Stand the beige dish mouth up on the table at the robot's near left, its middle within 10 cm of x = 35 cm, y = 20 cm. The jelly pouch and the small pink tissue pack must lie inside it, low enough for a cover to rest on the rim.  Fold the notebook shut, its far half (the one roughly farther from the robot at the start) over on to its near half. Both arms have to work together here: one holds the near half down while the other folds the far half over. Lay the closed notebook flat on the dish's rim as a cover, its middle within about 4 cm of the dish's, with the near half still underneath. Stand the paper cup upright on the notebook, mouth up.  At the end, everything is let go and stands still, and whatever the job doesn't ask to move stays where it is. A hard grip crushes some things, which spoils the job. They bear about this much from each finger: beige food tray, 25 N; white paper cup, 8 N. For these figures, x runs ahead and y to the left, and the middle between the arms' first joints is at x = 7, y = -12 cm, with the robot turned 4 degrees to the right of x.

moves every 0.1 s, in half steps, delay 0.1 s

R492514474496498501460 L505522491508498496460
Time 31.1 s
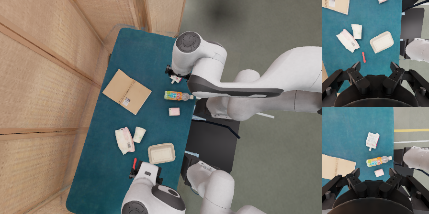C583 R528681308505600501595496468085e637593270 L487679190501600499595499468085e598594152

R484526448492494499460 L508544484515496493460
R480530440491494501460 L511552481517496493460
R477542426485488501460 L511562481523496489460
R473550419478486503460 L513564481527496488460
R472552416473482504460 L512562483530494487460
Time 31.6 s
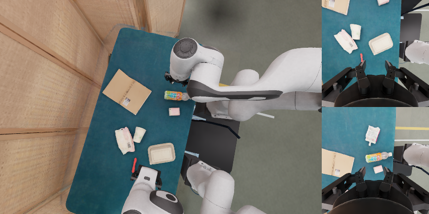C583 R526683300505600497596494473049e636592272 L488685187505600507596497471051e598594150

R471556414471480505460 L510564482532494486460
R470556416471478505465 L510564482533494484463
R471554418471478505474 L508562482533494484472
R469554417468478506483 L508564482533494484481
R469554417468478508493 L508564482533494484490
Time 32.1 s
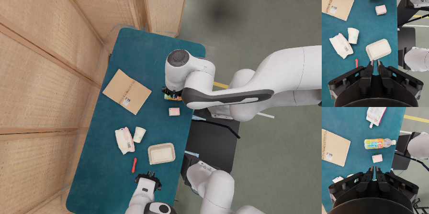C583 R521691284504598481599493486004e630590277 L491694184513596526596493474006e593592148

R469552419470478509500 L508564482531494485500
R471554420469478510500 L508564482531494483500
R469554417469478510500 L508566482529494483500
R471554420471480511499 L506564483529494483499
R471554420471480511499 L508566484529494483499
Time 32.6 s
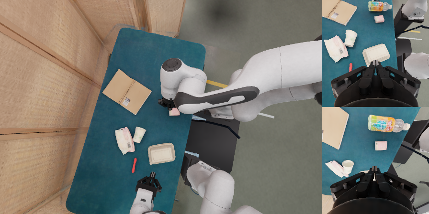C583 R516698268503593463600497500001e621587282 L493703180521587545597488477001e584589147

R471556418471480511499 L507564486530494481499
R470554422473480512499 L505562485527496482499
R468554421472480514499 L505560485528498480499
R464554422471482516499 L509560486529498478499
R463552424473482516499 L509558486529500478499
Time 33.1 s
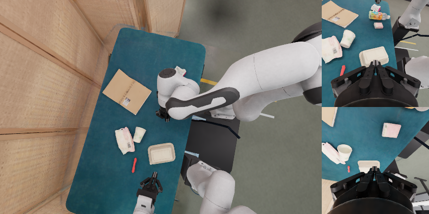C583 R512706252503584447599505513001e609586284 L495713177526575561596483480001e569587149

R460554425473482516499 L511560487529500478499
R459556422473482516499 L513562487529500476499
R458554424475484517499 L515562488527500478499
R460560425475484517499 L520568490524500479499
R462564426474484519499 L527572495524502479499
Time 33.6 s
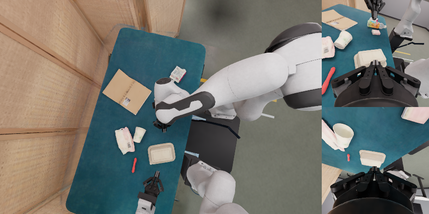C583 R508713237501574432596518521001e593586281 L499722176532559574595476479001e545588156

R464566426474484519499 L530570498524500481499
R471570431476486515499 L532566500517500487499
R475572438481488512499 L528560503511502491499
R478568446484492509499 L525548507508502496499
R482560454487494508499 L520536509507500498499
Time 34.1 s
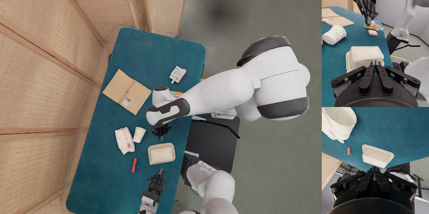C583 R504723225500564423592530525001e577590276 L505733176537549579592470476001e525595163

R486540468490496505499 L510522508506500500499
R490534475492496504499 L505514504
R490528480495498502499 L501508503
R492528480 L499504502
R496528482 L499504502
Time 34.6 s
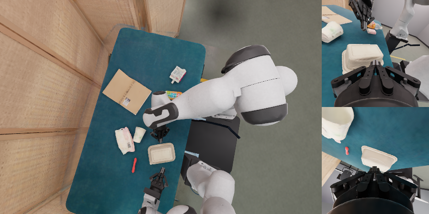C583 R502730221500561421591533526001e568594273 L507736177538548579592469475001e521598165

R498528482 L499504502
R497528484 L499504502
R497528484
R494526485
R496520488
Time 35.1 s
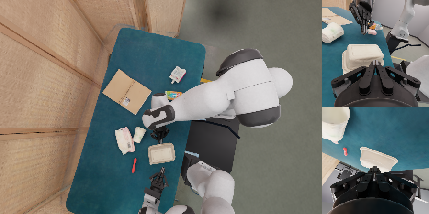C583 R502734219501561421591533526001e565596271 L507736177537547580592470475001e520598164

R495516490
R494512492
R496508492
R496508492
R498508493
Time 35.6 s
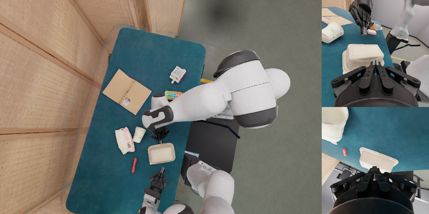C583 R502735219501561421591533526001e564597271 L507737177537547580592470475001e519599165

R498508495
R499508497
R498504499
hold
hold
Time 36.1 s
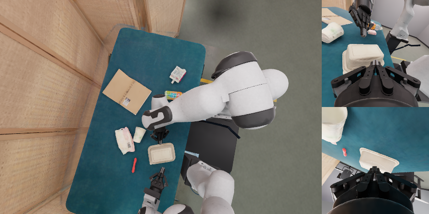C583 R502736218500560420591534526001e562597270 L507737177537547580592470475001e519599165

hold
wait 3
R501524498 L501526504
R501550496500498500499 L500550506500498500499
R501550496 L501552504
R499562496 L502564501
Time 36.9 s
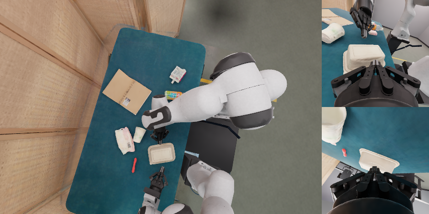C583 R502738217500560420590534526001e561598270 L506738179536546581592471476001e517600165

R495560496 L501570496
R492548497 L498560493
R494532494 L499546497
R495518490 L497532501
R495506484 L495522507
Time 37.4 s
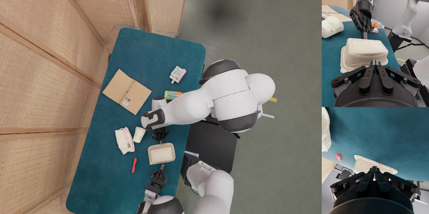C583 R502747217501560420590533527001e555603268 L507745180536545582592470476001e510606167

R498502480 L494516513
R498502480 L493514514
R500504481 L495514515
R501506484 L495514515494502500499
R501508485 L495514513494502500499
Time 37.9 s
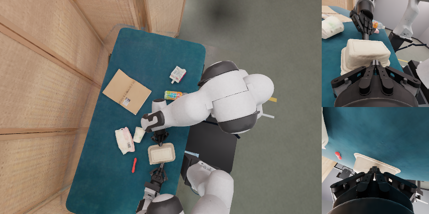C583 R502746213501559419590534526001e554604267 L506746183536544582592470476001e509607168

R501508485 L497512516494502500499
R502508482 L495512520494502500499
R502508477 L495512521494502500499
R502508477 L495512521494502500499
R503508478 L495512521494502500499
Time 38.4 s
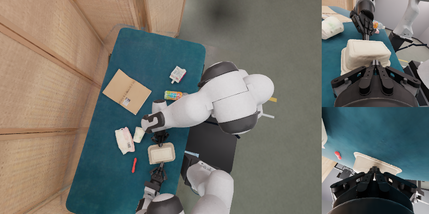C583 R502746212501559419591534526001e554604267 L506746183536544582592470475001e509607168

R503506478 L495512521494502500499
R503506478 L495512521494502500499
R503506478 L495512521494502500499
R503506478 L495512521494502500499
R503506478 L495512521494502500499
R503506478 L495512521494502500499
R503498478 L495502521494502500499
R503488478 L495494521494502500499
R503470478 L495476521494500500499
R503452478 L497458522494500500499
R506428477498502493499 L497434520494496492499
R512410472493506485499 L502414518495494484499
R518410472486512472499 L502414518495488471499
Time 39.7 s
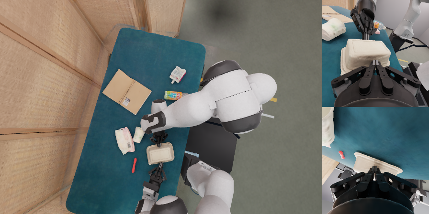C583 R500743212498560420591535524001e556602267 L504743183536546581592469477001e512604167

R522416474481516462499 L504420518497482461499
R524428474475518455499 L508434520499480455499
R522436474473520450499 L510446520498480451499
R520442473473518448499 L511454518497482446499
R517444470474518447499 L507456515498482444499
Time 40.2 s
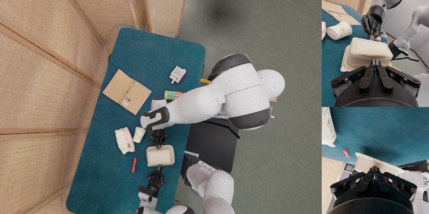C583 R499733211498552415598517508001e560599270 L502732182534541585585449490001e520598164

R514444465474516447499 L504458512498484444499
R513446462477516445499 L502460511496484444499
R511448462477514445499 L501464509494484443499
R507452460479514444499 L502468507495486441499
R504454459479512444499 L502470505493486440499
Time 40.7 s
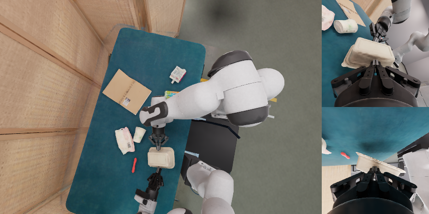C583 R499728209499541409599488493001e560599272 L501726181533534588566425504001e520598163

R500456458480512442499 L502474505493488440499
R498460457482512443499 L503476503491488442499
R499464455482512441499 L502480501491488442499
R497468453484510442499 L501482498489488441499
R498470451484510442499 L499484497489488441499
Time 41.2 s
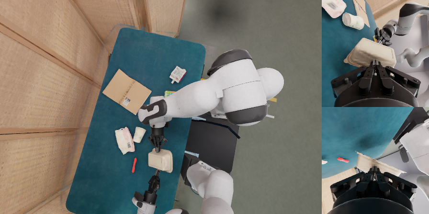C583 R498723207500533406589457485001e559599273 L499721179532528590537408515001e518599162

R496474450487510440499 L497486497489488441499
R494476451487510440499 L497488497486488442499
R492478451489510441499 L499492497486488442499
R491478452489510441499 L499494497486490442499
R490482454491510440499 L498496499484490442499
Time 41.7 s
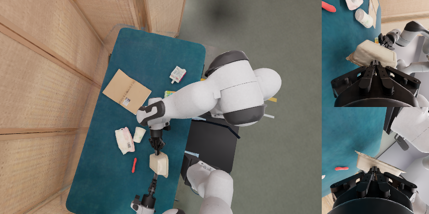C583 R497720203502529404569430480001e558600272 L496719175530526592505403526001e517600161

R488484454491510440499 L498498499484488442499
R488486454493512440499 L498500499484488444499
R486488455495512441499 L497502501484488444499
R488490456497512440499 L497504501482488443499
R488492456499510441499 L496508501481488445499
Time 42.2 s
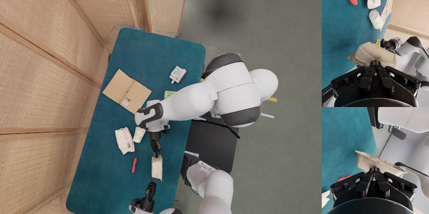C583 R496720200503527404540411476001e556601272 L494718172529526592472410534001e515601161

R488494456501512441499 L496512501479486444499
R486498455503512442499 L496514501479486444499
R487504457508512441499 L495518502477486445499
R485508457509512442499 L492520504477486445499
R487510457511514443499 L492524504476484447499
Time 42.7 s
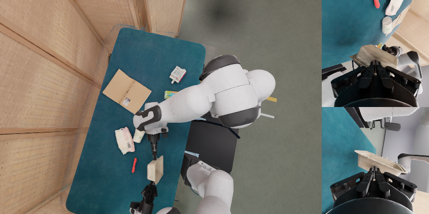C583 R494721196504528404506404473001e555603271 L492719168528529592442429540001e514602162

R489514458513514443499 L492526504473484448499
R491516459514514446499 L492532504473482450499
R493518459514514446499 L492534504471482450499
R493518459516514446499 L494536506470480452499
R493520459517516445499 L494538506470480452499
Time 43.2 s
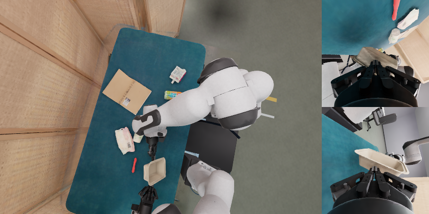C583 R492724194503534406473410467001e554603269 L490722165526535590420455540001e513603164

R494522462519516445499 L495538509468480453499
R493524464520516448499 L499540510468480453499
R495526466522518448499 L500540513468478453499
R496528469524518449499 L504540514469478455499
R498528470526518450499 L507542517469476455499
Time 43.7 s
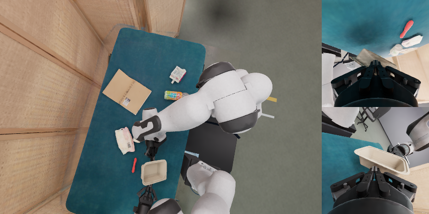C583 R490729192503542409442427464001e553604266 L487727162524545586407486534001e512604167

R497528472525520452499 L511542518468474457499
R497532472527520452499 L512544519468474459499
R496534473526522454499 L514546520468472459499
R496546475524520462499 L516556522472476465499
R496552475519516470499 L516560522478482473499
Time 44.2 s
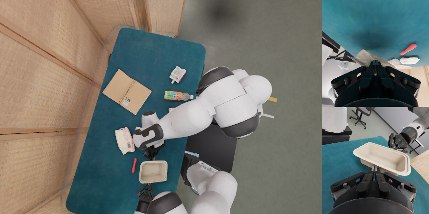C583 R490735191503554416420451465001e553605263 L486734161522556580402513518001e512605171

R498552476514510477499 L515560524484486480499
R500548475510504484499 L513558524491492484499
R498540474506502489499 L511552523493496489499
R498532474503500492499 L509544522496498492499
R497524472502500494499 L505536521498500493499
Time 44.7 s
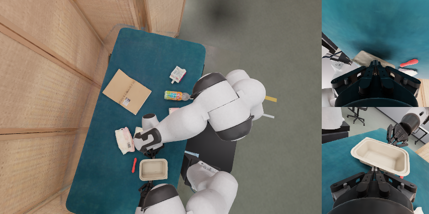C583 R490744192504560420413462468001e550609261 L487743161521561577403523509001e508608175

R497516472 L504530520
R497514472 L501528522
R497514472 L501528522
R497516472 L502528520
R497512472 L502524520
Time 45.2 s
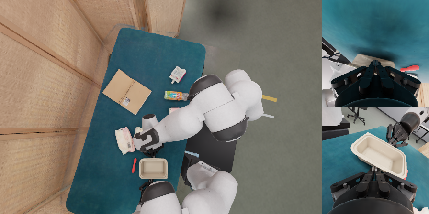C583 R490748192504560420413463468001e548611260 L488747161522561576403525508001e506611176

R497508472 L504518520
R496506473 L504514520
R498504474 L503510522
R498504474 L503510522
R498504474 L503510522
R498504474 L504510520
R498504474 L503510522
R499502502 L500510494
R502502530 L497508467
R504466556501496503499 L463482453
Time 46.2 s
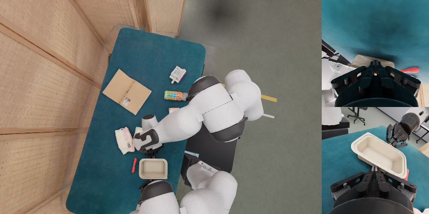C583 R490748191505560420413464468001e548612260 L487748161522561576403525508001e504613176

R505430582502494505499 L432456440
R511388578505486516499 L401428457501504498540
R516352563510478527499 L384410475499504497540
R528346560514470534537 L380400505496504499540
R541354565519466538537 L385394528496506501540
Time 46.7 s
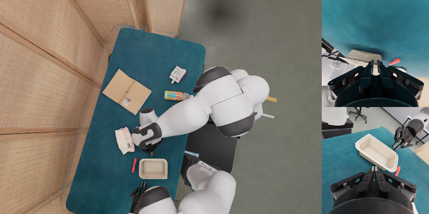C583 R487737200503562422418457462003e554605265 L473739154520560578403522508016e504612172

R548398582519468536534 L418404552491512507540
R551440598520470534525 L451418568489516513540
R551474604519472530516 L478434575488518517535
R549496608518474527507 L509458579484518522526
R546502607518474527500 L535474582483518524518
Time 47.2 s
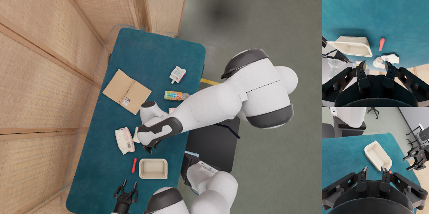C583 R492721211503569427437445445038e570593271 L457724165522564574402514516059e513604174

R543502604518474527500 L554484582485518526509
R541500603518472527500 L568488585486520527500
R539496600518472527500 L575492583488520528500
R539496600518472527500 L576492581488522528500
R539494600518472527500 L576494581490522528500
